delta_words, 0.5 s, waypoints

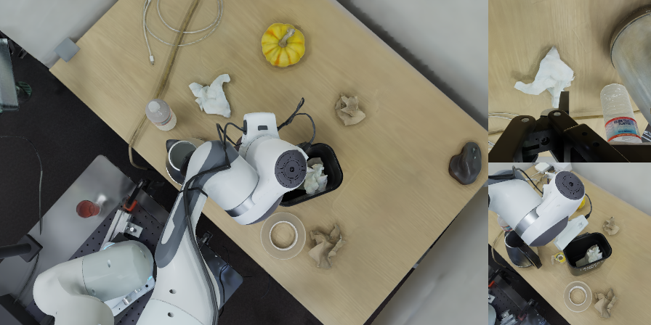R -23 1146 170, -32 91 27, -67 -1 -75, 71. Camera 1354, 0 99 10, 100 0 0

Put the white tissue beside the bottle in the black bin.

R left 17 down 124 away 110 tipnear 9 ccw 2 tipright 5 open 9
